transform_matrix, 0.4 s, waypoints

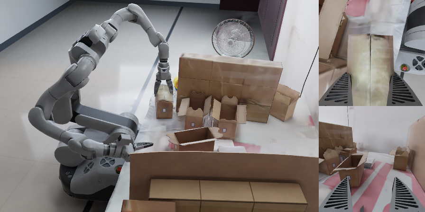R 382 -379 188, 90 32 -28, 34 -94 -1, 119. L 370 263 138, 2 -17 -99, -99 -15 0, 109. Camera 535 -1546 1286, -9 82 -56, 99 11 0
right matrix: 0.265 0.337 0.904 0.382 0.089 -0.942 0.325 -0.379 0.960 -0.005 -0.279 0.188; gripper: 0.119
left matrix: 0.149 -0.989 0.024 0.370 -0.974 -0.150 -0.170 0.263 0.171 0.001 -0.985 0.138; gripper: 0.109

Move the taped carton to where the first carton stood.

right matrix: 0.290 0.346 0.892 0.380 0.106 -0.938 0.329 -0.383 0.951 -0.001 -0.309 0.213; gripper: 0.120
left matrix: 0.149 -0.988 0.028 0.372 -0.974 -0.151 -0.170 0.264 0.172 -0.002 -0.985 0.145; gripper: 0.105
